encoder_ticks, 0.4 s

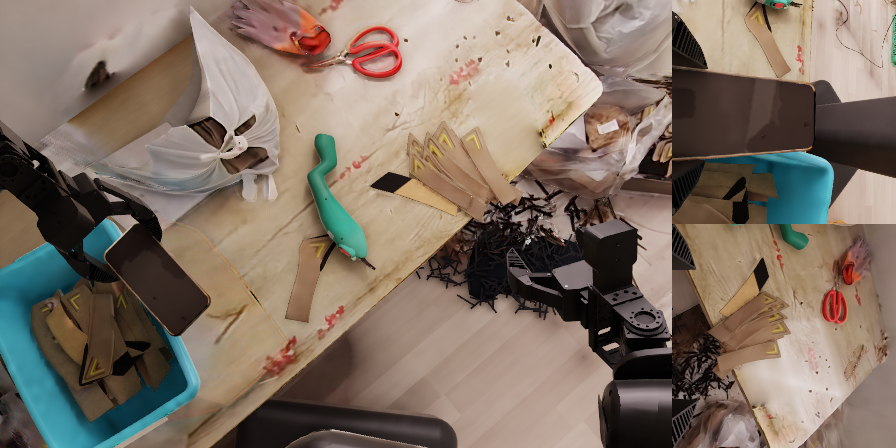R joints 18 -21 -5 -146 -6 76 26, 382 -232 222, 64 29 -71, 41 -91 -1, 94. L joints -23 70 -38 -85 11 -39 -88, 295 333 213, -33 -48 -82, -77 63 -6, 75. Camera 179 36 1074, 22 2 -97, 11 -99 0
2250,1803,1987,383,1984,2915,2345,94,1783,2843,1614,1086,2168,1608,1049,75

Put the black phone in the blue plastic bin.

2249,1798,1983,382,1958,2916,2326,94,1862,2891,1610,1251,2163,1367,1067,57
